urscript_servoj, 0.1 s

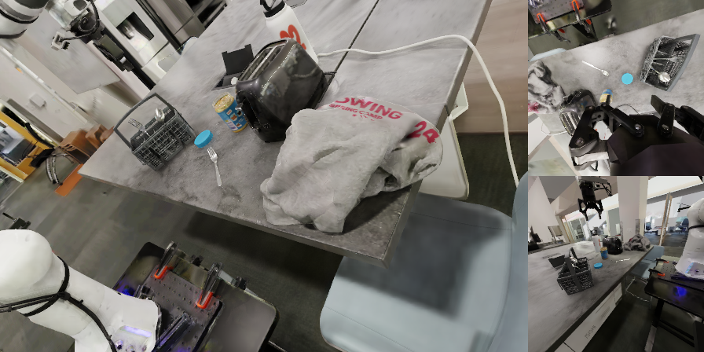R joints 26 9 -3 -94 0 103 38, 559 240 349, -1 -2 -100, 27 96 -2, 88. Camera 134 -729 509, 39 70 -59, 47 -71 -53
servoj([0.4562, 0.1517, -0.0504, -1.6459, -0.0027, 1.8010, 0.6659])
rq_move(1)

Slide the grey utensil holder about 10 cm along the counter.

servoj([0.5575, 0.3699, -0.0367, -1.4170, 0.0012, 1.7954, 0.8962])
